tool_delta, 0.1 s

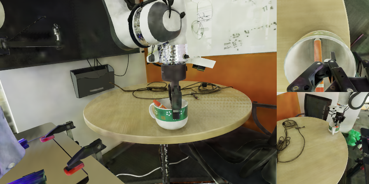R 102 209 470, 0 100 0, -12 0 -99, 36. Camera 275, -3 25 97, 99 11 0

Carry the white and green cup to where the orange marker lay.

R500500498500500500499
